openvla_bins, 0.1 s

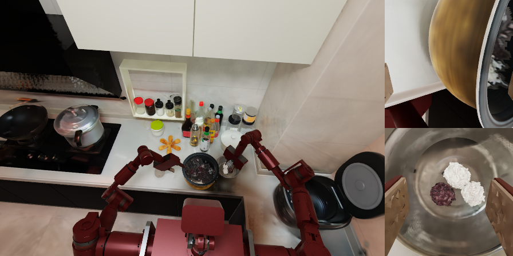R 243 247 1237, -15 65 74, -66 -62 41, 47. L -92 253 1204, 61 47 64, 79 -42 -45, 74. Camera 1224, 3 -64 -77

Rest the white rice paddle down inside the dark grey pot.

128 128 128 128 128 128 161 120 119 132 128 119 136 255
